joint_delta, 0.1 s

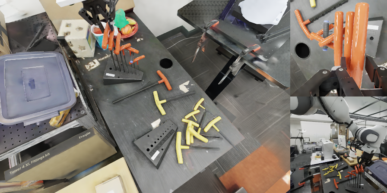R joints -52 48 25 -82 -10 115 105, 574 -329 280, -11 26 -96, 71 -65 -26, 34. Camera 808 145 706, -30 -33 -89, -74 67 0

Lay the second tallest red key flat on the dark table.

R503500497498495506504501
